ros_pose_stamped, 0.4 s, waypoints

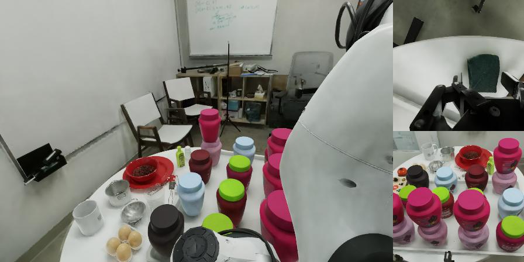R 509 323 19, 0 0 -100, 87 49 0, 64. Camera 444 474 638, 29 -84 -46, -95 -30 -6
pose: {position: {x: 0.5095, y: 0.3227, z: 0.0185}, orientation: {x: -0.504, y: -0.864, z: 0.000, w: 0.002}}
gripper: {position: 0.0637}

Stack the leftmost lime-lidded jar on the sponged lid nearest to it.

pose: {position: {x: 0.5132, y: 0.3163, z: 0.0802}, orientation: {x: -0.480, y: -0.877, z: 0.000, w: -0.001}}
gripper: {position: 0.0836}
